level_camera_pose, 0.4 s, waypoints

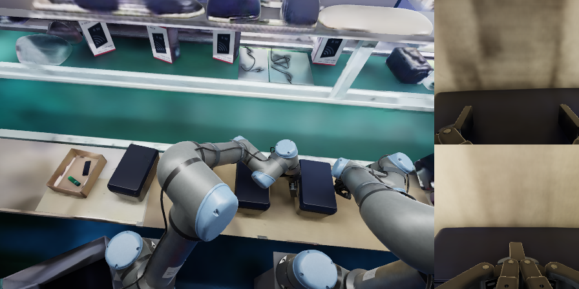R 534 953 417, -37 93 6, -17 0 -99, 0. L 375 969 443, 36 93 -6, 15 0 99, 88. Camera 1022, 1 82 57, 100 -2 0
R633738354463593506483500401000 L594742361536593494515500599088

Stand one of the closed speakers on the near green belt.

R633733354463593506483500401000 L594736361537593494515500599088
